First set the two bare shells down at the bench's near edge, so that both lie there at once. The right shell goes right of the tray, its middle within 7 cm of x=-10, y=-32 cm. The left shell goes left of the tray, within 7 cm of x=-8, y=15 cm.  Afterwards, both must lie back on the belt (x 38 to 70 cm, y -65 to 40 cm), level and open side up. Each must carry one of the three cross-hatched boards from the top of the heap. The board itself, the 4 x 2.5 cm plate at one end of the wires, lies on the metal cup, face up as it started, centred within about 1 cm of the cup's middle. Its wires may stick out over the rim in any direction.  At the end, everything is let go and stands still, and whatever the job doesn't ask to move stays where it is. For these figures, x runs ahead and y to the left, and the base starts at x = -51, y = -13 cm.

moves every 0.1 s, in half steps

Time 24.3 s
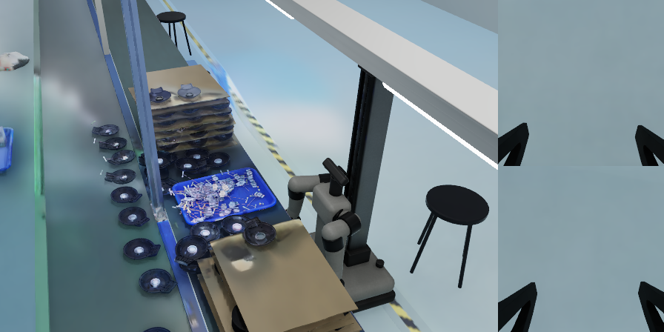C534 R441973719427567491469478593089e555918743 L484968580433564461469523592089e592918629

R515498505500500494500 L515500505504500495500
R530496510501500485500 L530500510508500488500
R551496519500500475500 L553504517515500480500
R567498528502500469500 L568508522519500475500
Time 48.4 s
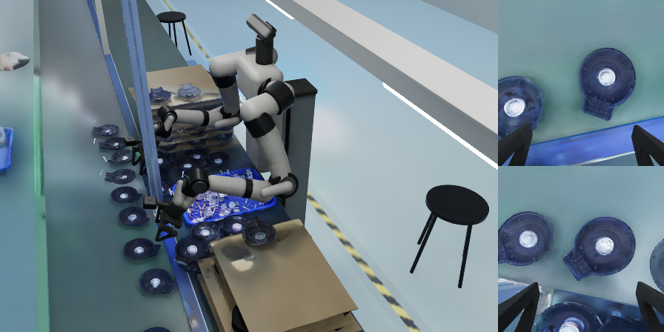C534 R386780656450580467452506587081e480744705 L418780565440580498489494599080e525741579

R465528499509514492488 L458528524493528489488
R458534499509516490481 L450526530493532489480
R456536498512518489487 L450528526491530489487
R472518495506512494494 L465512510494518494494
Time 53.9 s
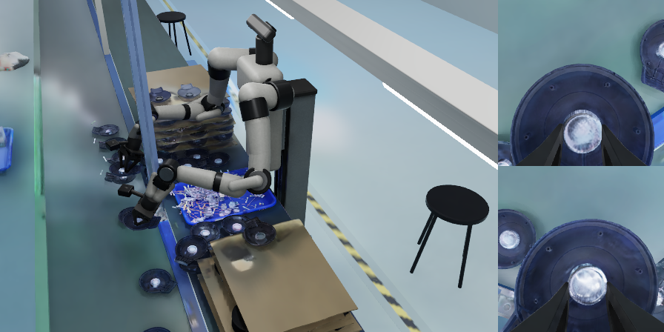C534 R373780656462587469437500578031e462734708 L401779577452587512526501597031e504727566

R504500499 L507504498
L507504498
L505502497
hold
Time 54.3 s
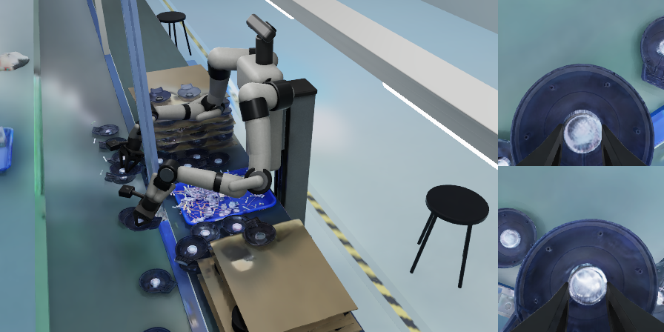C534 R374780656463587469437501577031e462734708 L402780577452587512525501597031e504727566

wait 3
B496500500
B491499500
B486499500
B482498500
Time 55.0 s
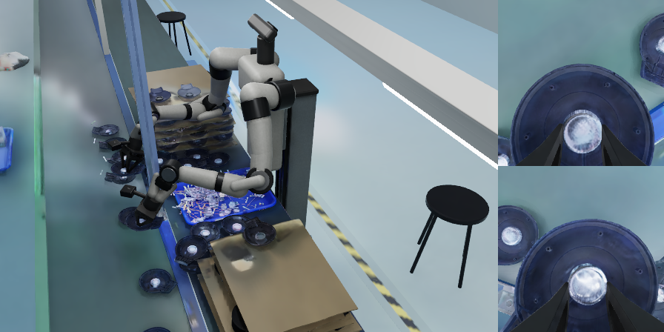C534 R376780657463587469437500577031e464734708 L404780577452587512525501597031e506727567

B481497500
B481497500
B481497500
B481497500
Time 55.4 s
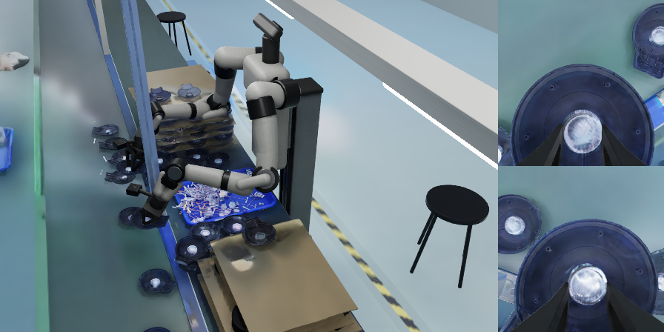C534 R380780659463587469437500577031e468734710 L408780579453587512525501597031e511727569

B481497500
B481496500
B481496500
B481496500
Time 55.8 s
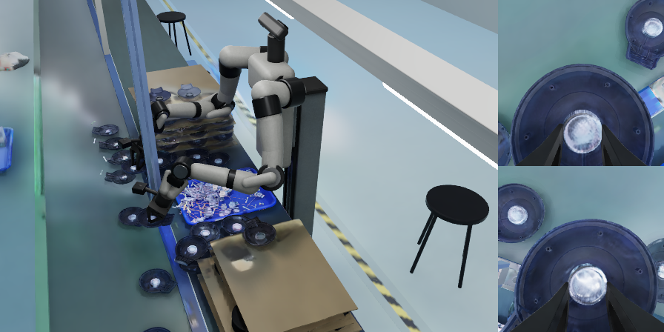C534 R385780661463587469437501577031e473734712 L413780581453587512525501597031e515727571

B481497500
B482497500
B482497500
B482497500
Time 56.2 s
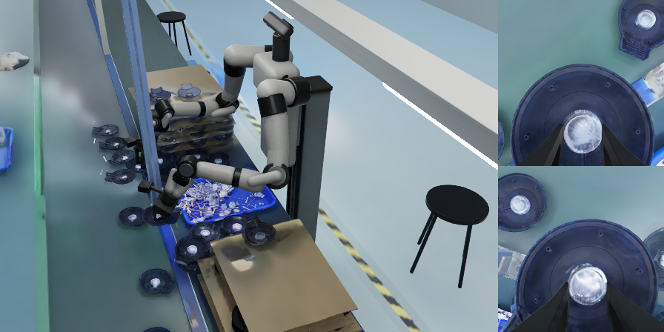C534 R389780663463587469437501577031e477734715 L417780583453587512525501597031e520727573

B481497500
B481496500
B481496500
B481496500
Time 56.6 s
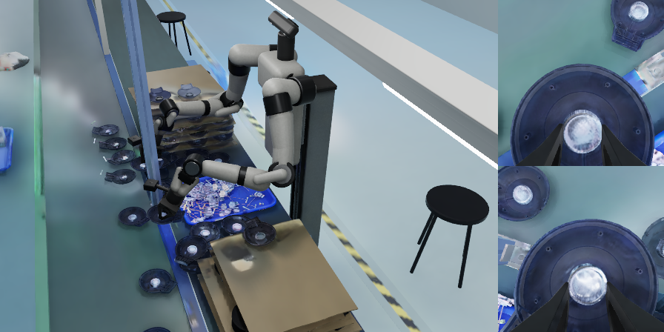C534 R394780665463587469437501577031e482734717 L422780585453587512525501597031e524727575

B481497500
B481497500
B481497500
B481497500
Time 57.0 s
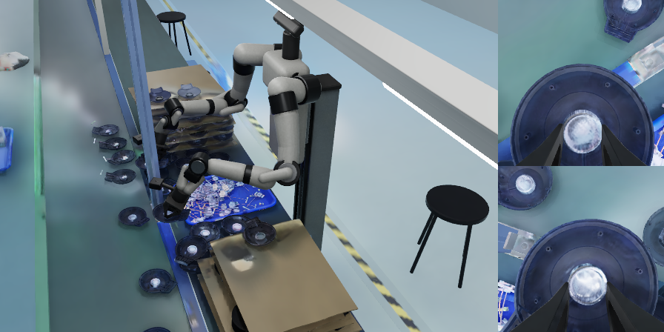C534 R397780667463587469437501577031e486734718 L425780587453587512525501597031e528727577

B481496500
B481496500
B481496500
B481497500
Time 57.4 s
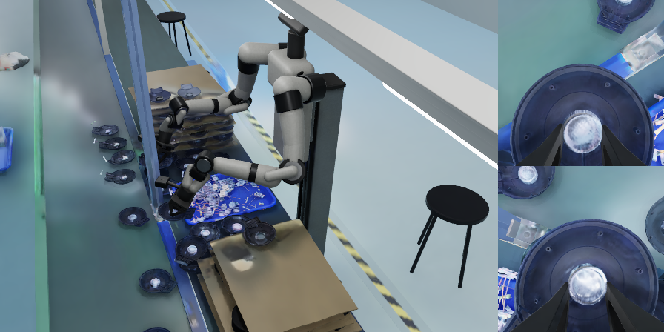C534 R402780669463587469437501577031e491734721 L430780590453587512525501597031e533727579

B481497500
B482497500
B482497500
B482496500
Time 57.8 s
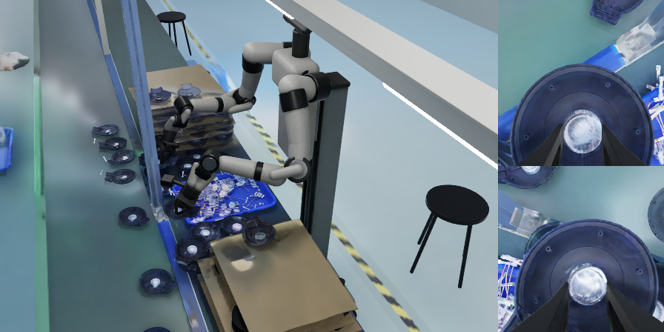C534 R406780671463587469437501577031e495734723 L434780591453587512525501597031e537727581

B481496500
B481496500
B481497500
B481497500
